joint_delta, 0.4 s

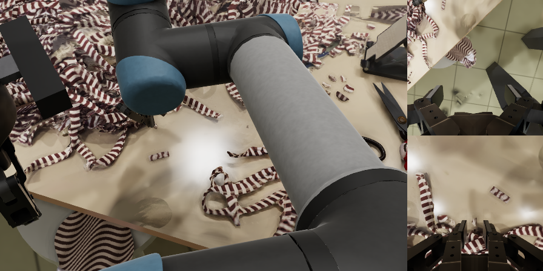R joints -151 -45 70 -115 -90 140, 602 227 51, 0 -1 -100, -93 36 0, 24. L joints -203 -118 117 -89 -90 18, 325 255 302, 0 0 -100, -67 -74 0, 85. Camera 163 -2 768, 50 16 -85, 31 -95 0

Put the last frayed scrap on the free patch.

R499504504493501499500 L500500500500500500499
